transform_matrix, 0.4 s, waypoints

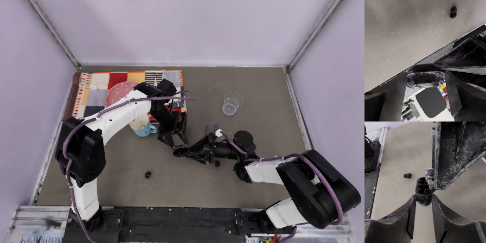R 228 -30 119, 12 99 -8, 96 -14 -25, 25. L 264 7 121, -26 -51 -82, -1 -84 53, 59. Camera 12 -10 801, 45 1 -89, 1 -100 0
right matrix: 0.260 0.958 0.124 0.228 0.044 -0.140 0.989 -0.030 0.965 -0.252 -0.079 0.119; gripper: 0.025
left matrix: 0.964 -0.005 -0.265 0.264 -0.146 -0.845 -0.515 0.007 -0.221 0.535 -0.816 0.121; gripper: 0.059

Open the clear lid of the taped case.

right matrix: -0.029 0.999 -0.046 0.229 0.068 0.048 0.997 -0.033 0.997 0.026 -0.069 0.116; gripper: 0.009
left matrix: 0.962 -0.019 -0.271 0.260 -0.164 -0.835 -0.525 0.003 -0.216 0.550 -0.807 0.122; gripper: 0.040
